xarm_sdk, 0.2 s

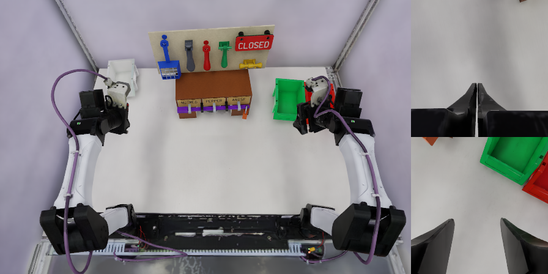R 316 -292 202, 69 31 -65, 40 -92 -2, 58. L 312 308 201, 68 -18 -71, -25 -97 0, 0. Camera -166 14 957, 49 3 -87, 1 -100 -3
right.set_servo_cartesian([316.4, -291.5, 202.0, -178.1, -49.3, 22.0])
right.set_gripper_position(586)
left.set_servo_cartesian([311.8, 307.8, 200.6, 179.8, -44.8, -14.6])
left.set_gripper_position(0)

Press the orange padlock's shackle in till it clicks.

right.set_servo_cartesian([314.3, -306.4, 199.4, -178.9, -46.2, 16.8])
right.set_gripper_position(588)
left.set_servo_cartesian([312.0, 307.9, 200.8, 179.9, -44.9, -14.6])
